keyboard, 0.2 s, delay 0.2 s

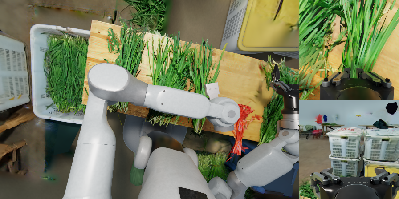R 527 517 44, 0 26 97, 100 -2 0, 101. L 261 689 -135, 13 99 -8, 98 -11 18, 16. Camera 723, -1 98 -18, 100 1 0

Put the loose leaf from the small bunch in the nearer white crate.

L> x14
